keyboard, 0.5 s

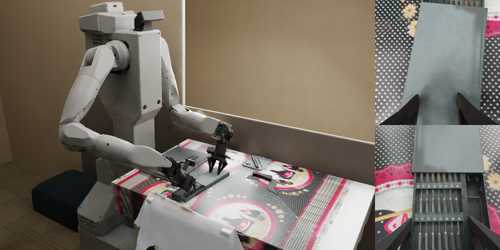R 5 863 1509, 41 76 50, 77 1 -64, 60. L 136 851 1643, -28 82 -49, -84 5 55, 41. Camera 888, 0 34 94, 100 0 0

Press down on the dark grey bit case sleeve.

R> d16 r1 w18 e2 j1 z15 L> d1 r2 s1 k1
